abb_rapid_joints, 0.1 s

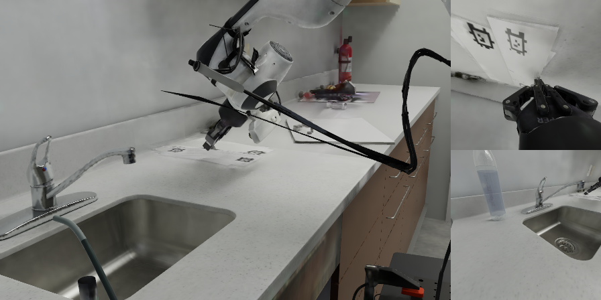R joints -42 36 21 -104 61 184 -93, 677 -372 46, 65 -21 -73, 6 97 -22, 8. Camera 119 732 336, 41 -88 -24, -91 -42 -1
MoveAbsJ [-41.9,36.2,21.2,-104.2,61.2,184.3,-93.2], vmax, fine, tool0;
g_MoveTo 8.4;

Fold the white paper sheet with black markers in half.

MoveAbsJ [-45.9,37.0,27.3,-105.1,62.4,189.2,-97.5], vmax, fine, tool0;
g_MoveTo 0.0;
